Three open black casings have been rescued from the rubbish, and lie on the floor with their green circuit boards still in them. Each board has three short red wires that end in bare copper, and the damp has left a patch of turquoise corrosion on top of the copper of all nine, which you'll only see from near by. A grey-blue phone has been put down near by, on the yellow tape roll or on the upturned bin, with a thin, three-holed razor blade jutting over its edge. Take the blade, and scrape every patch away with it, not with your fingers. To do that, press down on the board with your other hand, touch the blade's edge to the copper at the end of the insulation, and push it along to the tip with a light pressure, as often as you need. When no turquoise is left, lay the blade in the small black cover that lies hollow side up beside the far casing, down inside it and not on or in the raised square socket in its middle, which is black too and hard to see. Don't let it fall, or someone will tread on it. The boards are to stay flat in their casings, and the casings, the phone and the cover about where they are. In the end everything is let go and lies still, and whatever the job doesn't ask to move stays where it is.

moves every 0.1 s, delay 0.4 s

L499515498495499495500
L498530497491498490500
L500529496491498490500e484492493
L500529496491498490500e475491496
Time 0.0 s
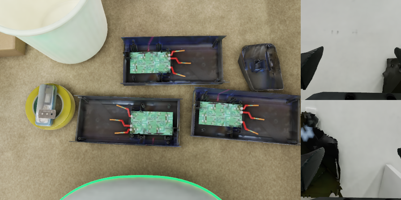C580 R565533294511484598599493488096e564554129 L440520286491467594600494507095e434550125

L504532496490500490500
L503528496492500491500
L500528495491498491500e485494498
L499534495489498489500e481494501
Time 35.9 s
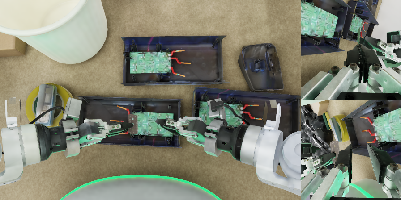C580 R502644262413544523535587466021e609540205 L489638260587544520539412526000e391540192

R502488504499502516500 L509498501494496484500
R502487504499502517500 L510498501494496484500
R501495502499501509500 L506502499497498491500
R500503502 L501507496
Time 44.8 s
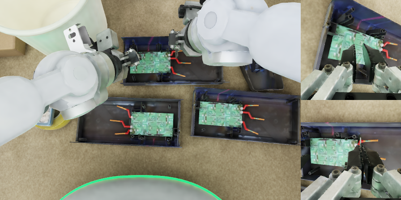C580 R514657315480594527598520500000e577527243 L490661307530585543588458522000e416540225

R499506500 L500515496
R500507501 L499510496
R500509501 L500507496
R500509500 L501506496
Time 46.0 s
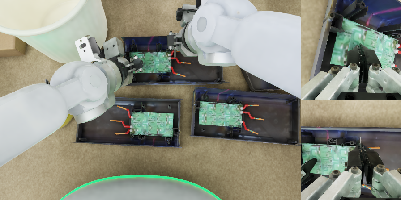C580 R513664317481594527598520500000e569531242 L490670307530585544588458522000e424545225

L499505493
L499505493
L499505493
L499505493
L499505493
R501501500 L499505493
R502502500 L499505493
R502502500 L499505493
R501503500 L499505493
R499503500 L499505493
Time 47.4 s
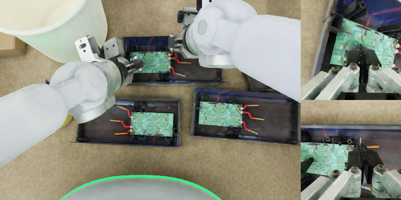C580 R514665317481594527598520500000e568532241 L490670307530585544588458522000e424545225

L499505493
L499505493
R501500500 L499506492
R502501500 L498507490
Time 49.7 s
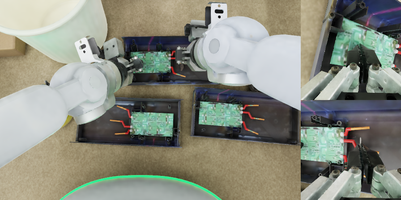C580 R518666309480594526598520500000e577533238 L490670307530584544588457522000e424545224

R516501500 L497507491
R517501500 L497507491
R514495501 L497507491
R511490502 L497507491
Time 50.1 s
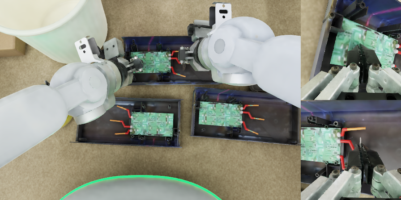C580 R521667309480594526598521500000e579533238 L490670307530584544588457522000e424545224

R492489497e508501496 L497507491
R475491491e500506495 L497507491
R464497485 L497507491
R464500485 L497507491
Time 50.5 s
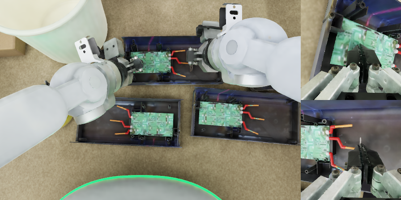C580 R526666309481595526598520500000e582532237 L490670307530584544588457522000e424545224

R477502491 L497507491
R490504497 L497507491
R502504502 L497507491
R504503502 L497507491
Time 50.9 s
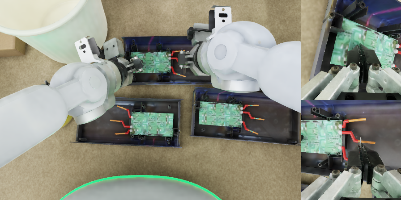C580 R515664304481595526598520500000e581534236 L490670307530584544588457522000e424545224

R506502500 L497507491
R509502499 L497507491
R512502498 L497507491
R512501497 L497507491
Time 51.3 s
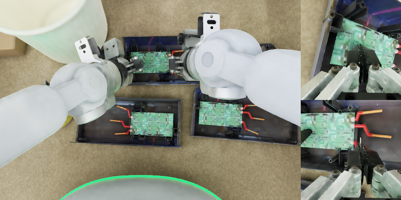C580 R514665303480595526598520500000e580535236 L490670307530584544588457522000e424545224

R514501498e511502493 L497507491
R517502500e510502493 L497507491
R513496500 L497507491
R511489502 L497507491
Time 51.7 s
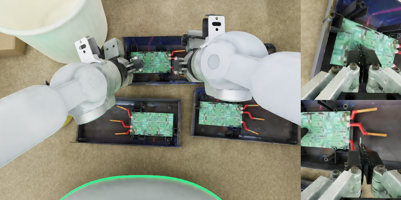C580 R517665302480594526598521500000e582535235 L490670307530584544588457522000e424545224

R500484500 L497507491
R493482500 L497507491
R492484498 L497507491
R495487499 L497507491
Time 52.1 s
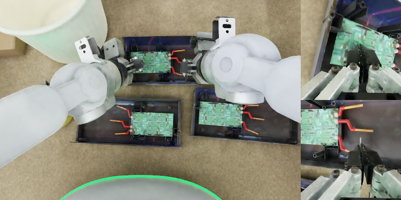C580 R522664301481595526598519500000e587534233 L490670307530584544588457522000e424545224

R496490500 L497507491
R496491501 L497507491
R497491501 L497507491
R497490501 L497507491
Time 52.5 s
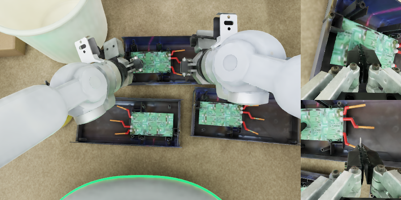C580 R520659300481595526598520500000e590532233 L490670307530584544588457522000e424545224

R497491501 L497507491
R497494502 L497507491
R499496503 L497507491
R501498504 L497507491
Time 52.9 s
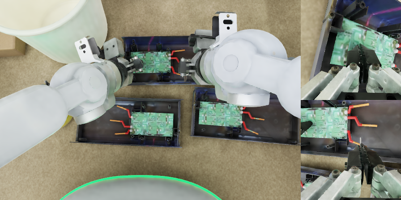C580 R519657299481595526598520500000e591531233 L490670307530584544588457522000e424545224

R500498504 L497507491
R500498503 L497507491
R500498503 L497507491
R500499503 L497507491
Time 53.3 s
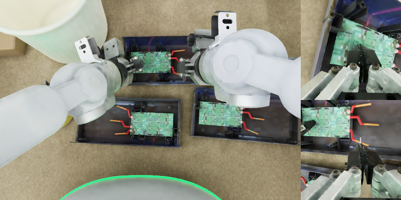C580 R519655299481595526598520500000e592531233 L490670307530584544588457522000e424545224

L497507491
L497507491
L497507491
L497507491
R508495495500501500500 L499502495
R517490490 L500496499
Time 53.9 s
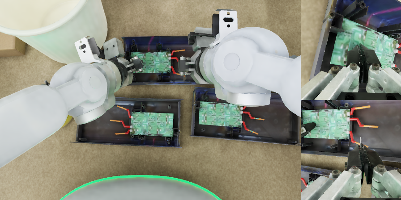C580 R519655299481595526598520500000e593530233 L490670307530584544588457522000e423544225

R522493488500502500500 L500482499
R520497488 L500469500498500500500
R517500486 L504463502
R520501485499501500500 L517468495499502498500
R522501484 L525476484498502498500
R518502486499501500500e516500486 L524483484e496502494
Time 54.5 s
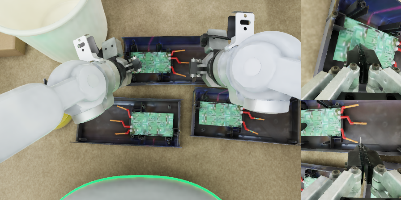C580 R526652296481594527598520497000e600528230 L488666305528587542589460523000e420543225

R517502486e514501485 L526491483498501499500e502507493
R517501485500502500500 L527498478
R519501487 L531500475497502499500
R518501486499501500500 L532500474497502499500
